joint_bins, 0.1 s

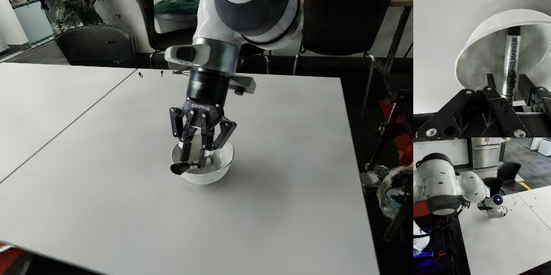R joints -33 52 39 -116 9 165 -92, 616 144 64, 14 50 -85, -97 26 -1, 36. Camera 462 493 405, 26 -75 -61, -96 -27 -8

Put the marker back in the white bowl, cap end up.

119 119 134 123 129 122 128 115
